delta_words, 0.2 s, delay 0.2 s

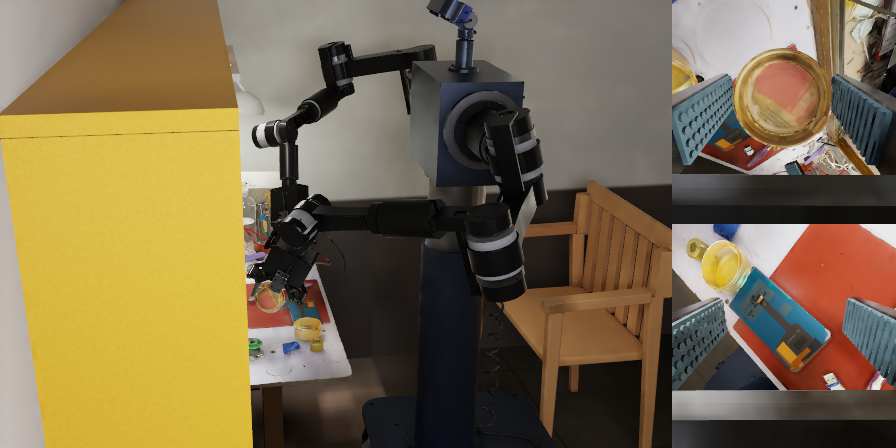R -109 763 1762, 2 87 -49, -74 34 58, 76. L -148 772 1627, -33 79 51, -88 -45 14, 65. Camera 866, 0 34 94, 100 0 0

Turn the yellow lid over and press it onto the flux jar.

R left 6 up 13 near 14 tipnear 8 cw 11 tipright 8 open 2 L right 4 up 14 away 3 tipaway 14 ccw 9 tipright 5 close 6
